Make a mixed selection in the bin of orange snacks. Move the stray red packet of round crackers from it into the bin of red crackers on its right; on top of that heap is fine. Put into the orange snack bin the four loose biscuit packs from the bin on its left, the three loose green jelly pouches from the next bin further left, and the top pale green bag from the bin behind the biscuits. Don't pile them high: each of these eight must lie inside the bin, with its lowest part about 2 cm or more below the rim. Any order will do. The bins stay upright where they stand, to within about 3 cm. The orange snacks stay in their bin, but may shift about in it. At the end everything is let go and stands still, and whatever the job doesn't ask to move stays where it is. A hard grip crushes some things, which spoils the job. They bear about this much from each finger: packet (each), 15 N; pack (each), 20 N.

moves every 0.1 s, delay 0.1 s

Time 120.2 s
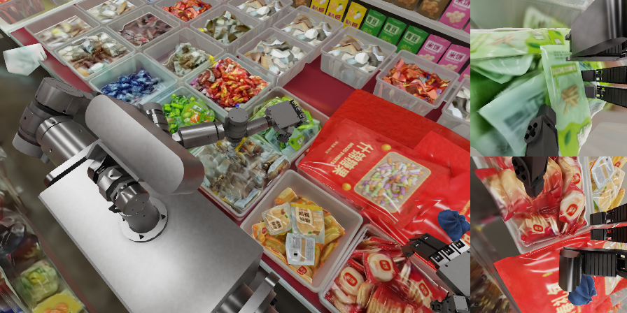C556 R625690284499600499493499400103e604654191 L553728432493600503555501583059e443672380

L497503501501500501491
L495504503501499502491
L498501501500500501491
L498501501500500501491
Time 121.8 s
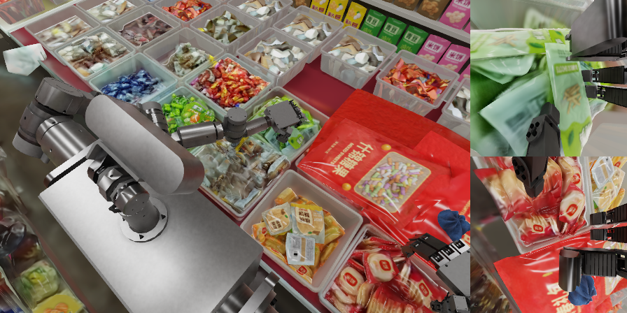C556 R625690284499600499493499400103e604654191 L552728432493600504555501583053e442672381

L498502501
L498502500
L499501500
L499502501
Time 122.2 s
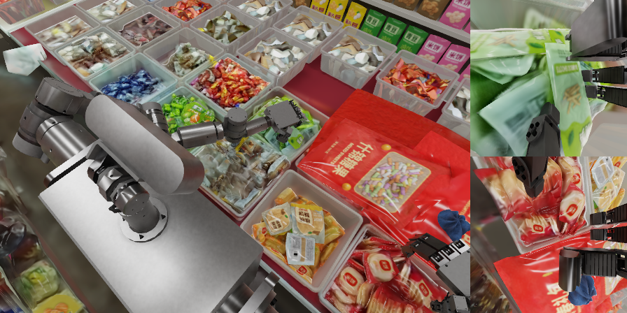C556 R625690284499600499493499400103e604654191 L552728432493600504555501583053e442672381

L498502501
L498501500
L499501500
L499502501
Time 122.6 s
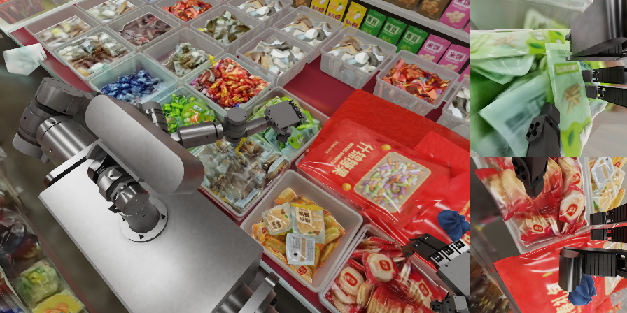C556 R625690284499600499493499400103e604654191 L552728432492600504555501583053e442672381

L499502501
L499502500
L499502500
L499502500
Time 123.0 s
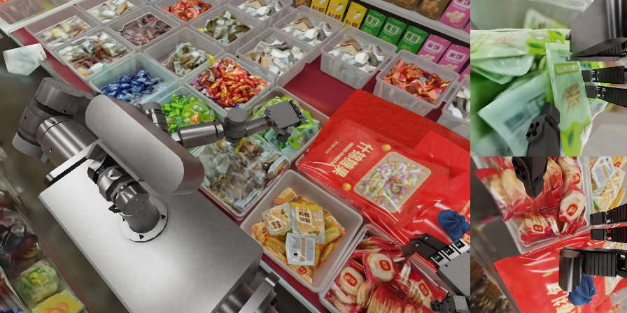C556 R625690284499600499493499400103e604654191 L552728432493600504555501583053e442672381

L498502501
L499501500
hold
L498502501
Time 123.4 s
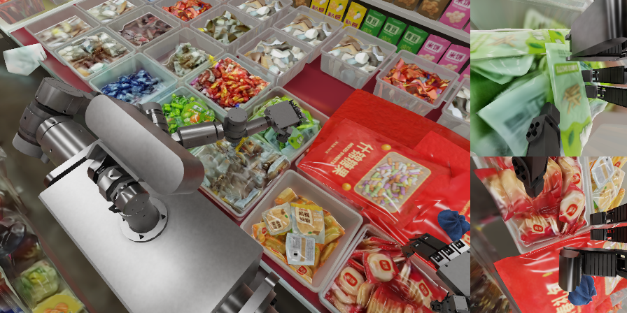C556 R625690284499600499493499400103e604654191 L552728432492600504555501583053e442672381

L498502501
L499501501
L499500501
L499499500
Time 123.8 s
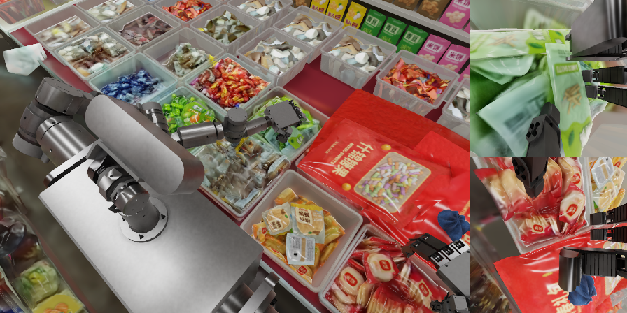C556 R625690284499600499493499400103e604654191 L552728432492600504555501583053e442672381

hold
L499500501
L499499501
L499498500
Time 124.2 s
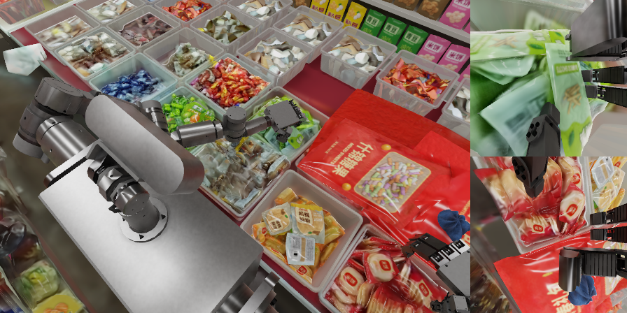C556 R625690284499600499493499400103e604654191 L552728432492600505555501583053e441672382

hold
L499499501
L499498500
L499497500
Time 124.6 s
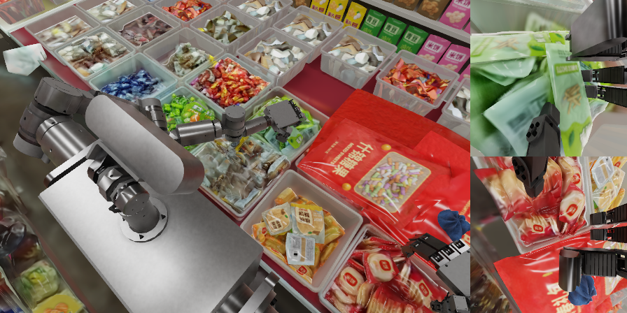C556 R625690284499600499493499400103e604654191 L551727432491600505555501583053e440672384

L500497500
L500498500
L500497500
L499496501
